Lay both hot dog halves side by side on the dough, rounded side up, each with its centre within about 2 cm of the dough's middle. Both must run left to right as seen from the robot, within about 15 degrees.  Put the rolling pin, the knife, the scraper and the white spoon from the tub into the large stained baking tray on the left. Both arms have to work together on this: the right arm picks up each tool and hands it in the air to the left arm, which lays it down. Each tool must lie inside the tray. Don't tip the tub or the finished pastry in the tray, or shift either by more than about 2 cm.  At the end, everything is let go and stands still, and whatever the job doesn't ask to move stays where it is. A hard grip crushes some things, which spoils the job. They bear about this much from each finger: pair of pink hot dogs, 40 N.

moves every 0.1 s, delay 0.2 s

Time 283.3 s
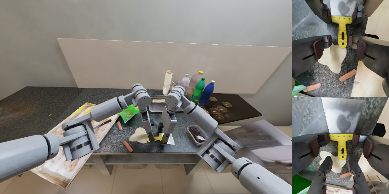C537 R536692361490599498507499400078e596617308 L516684360523597502511500401071e425601315 E500537

L500500500500500500505
hold
hold
L500500500500500500506
hold
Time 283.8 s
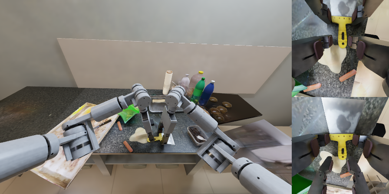C537 R536692361490599498507499400078e596617308 L516684360523597502511500401071e425601315 E500537

hold
hold
hold
hold
hold
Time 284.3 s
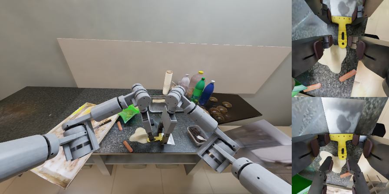C537 R536692361490599498507499400078e596617308 L516684360524597502511500401071e425601315 E500537

hold
L500501500500500500505
hold
hold
L500500500500500500506
